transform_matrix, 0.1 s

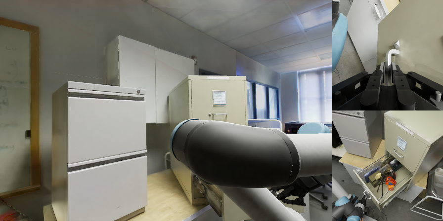R 233 -154 227, 71 23 -67, 70 -37 62, 12. Camera -27 518 539, 80 -59 3, -59 -80 -2
matrix: 0.106 0.696 0.711 0.233 0.902 -0.368 0.226 -0.154 0.419 0.617 -0.666 0.227; gripper: 0.012

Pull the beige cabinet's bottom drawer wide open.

matrix: 0.111 0.699 0.706 0.227 0.905 -0.364 0.219 -0.153 0.410 0.615 -0.674 0.228; gripper: 0.000
